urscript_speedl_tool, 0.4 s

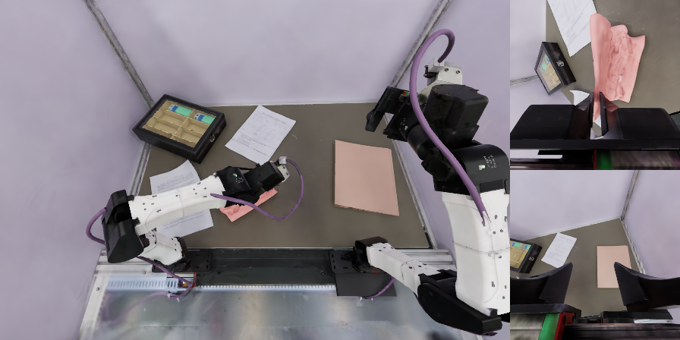R 313 434 389, 12 37 92, 97 14 -18, 85. L -57 676 345, 6 74 67, 46 57 -68, 9. Camera 847, -4 87 49, 100 4 0

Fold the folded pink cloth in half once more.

speedl(in_tool([0.000, 0.000, 0.000, 0.00, 0.00, 0.00]), a=5) # right
rq_move(0) # right
speedl(in_tool([0.003, 0.111, -0.003, 0.21, -0.01, 0.10]), a=5) # left
rq_move(255) # left
